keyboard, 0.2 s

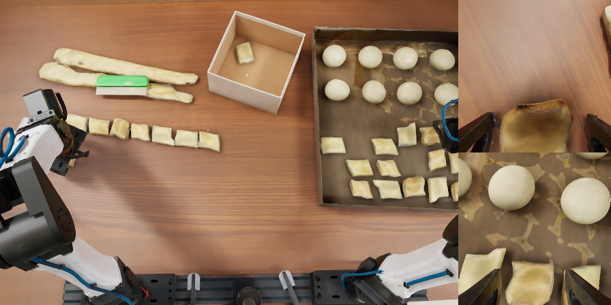R 498 834 323, -10 77 63, 99 1 15, 47. L -409 900 276, -35 93 12, 36 1 93, 65. Camera 919, -1 96 29, 100 1 0

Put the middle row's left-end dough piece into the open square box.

L> a3 r6 w7 i1 j1 x5
